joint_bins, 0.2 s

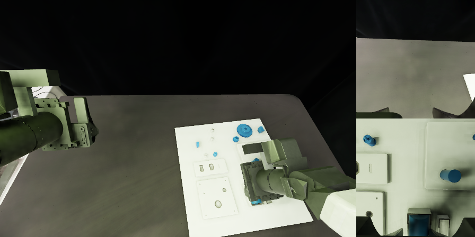R joints 5 73 38 -40 -1 0, 201 -230 37, 26 4 -96, 9 -100 -1, 42. L joints -1 72 71 -42 0 0, 333 245 234, 74 -1 -67, -1 -100 0, 72. Camera 142 13 564, 56 -3 -83, -5 -100 0

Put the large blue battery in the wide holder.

128 126 135 118 128 129 153 128 128 128 128 128 128 249
